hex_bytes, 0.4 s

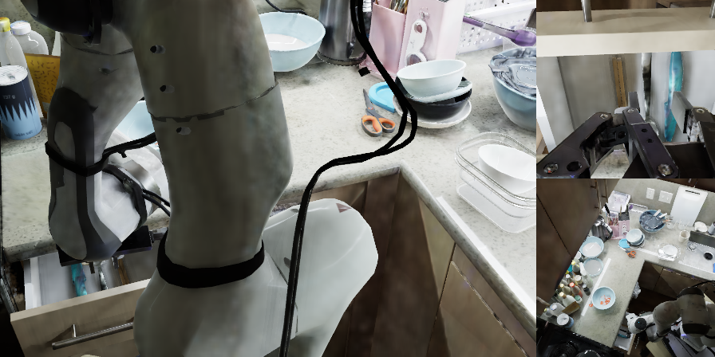R -288 798 748, -9 98 15, -95 -4 -31, 36. Camera 784, 0 63 78, 100 0 0

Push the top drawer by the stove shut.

BAC7AD88E89BA87A93978
